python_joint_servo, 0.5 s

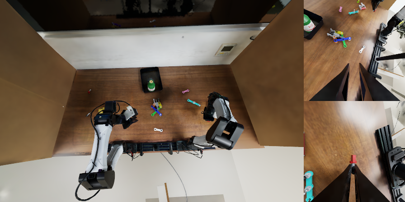R joints -26 93 60 -71 16 89, 181 -389 96, -34 -15 -93, -89 39 26, 8. L joints 2 60 52 -72 44 58, 178 136 208, 13 -69 -71, -88 -41 23, 22. Camera 28 26 910, 37 0 -93, -4 -100 -1
right.servo_j([-0.449, 1.629, 1.052, -1.244, 0.286, 1.555])
right.gripper.move(0.008)
left.servo_j([0.031, 1.050, 0.916, -1.254, 0.766, 1.009])
left.gripper.move(0.022)

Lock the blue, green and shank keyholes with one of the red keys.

right.servo_j([-0.340, 1.409, 0.921, -1.207, 0.121, 1.244])
right.gripper.move(0.000)
left.servo_j([-0.023, 0.991, 0.850, -1.171, 0.773, 0.908])
left.gripper.move(0.023)
